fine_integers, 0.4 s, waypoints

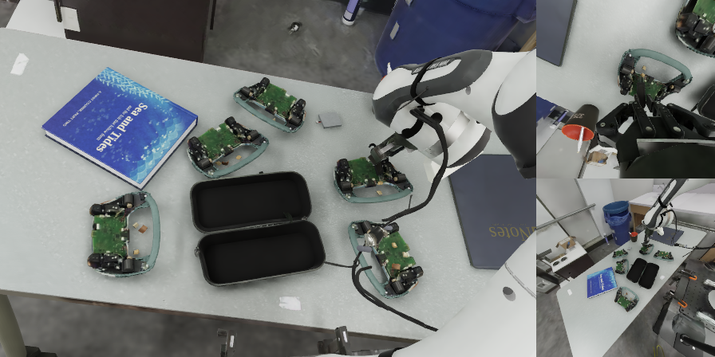R 583 -272 75, 22 13 -97, -49 87 0, 18. Camera 10 199 888, 52 -23 -82, -13 -97 18
58278,-27225,7512,-7369,27987,960,1831

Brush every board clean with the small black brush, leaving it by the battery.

57340,-27627,9135,-7357,27963,974,0
